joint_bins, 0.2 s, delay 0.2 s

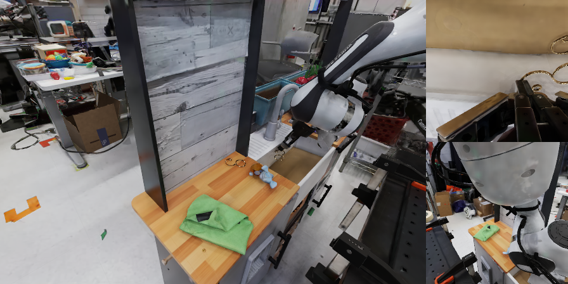R joints -35 75 15 -86 21 183 -62, 650 -272 -11, 42 -1 -91, -11 99 -6, 3. Camera 366 390 449, 59 -58 -56, -68 -73 4

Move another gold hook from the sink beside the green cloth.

143 146 114 158 131 125 136 0
